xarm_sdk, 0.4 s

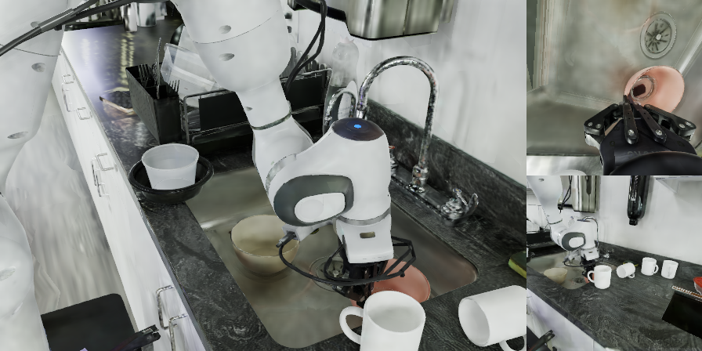R 544 7 94, 16 1 -99, 94 29 15, 3. Camera 86 -514 727, 39 77 -50, 89 -45 0
arm.set_servo_cartesian([543.8, 7.1, 93.8, 171.2, 2.1, 106.7])
arm.set_gripper_position(27)

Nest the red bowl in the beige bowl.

arm.set_servo_cartesian([525.6, 48.4, 178.9, 170.8, 2.2, 125.7])
arm.set_gripper_position(0)
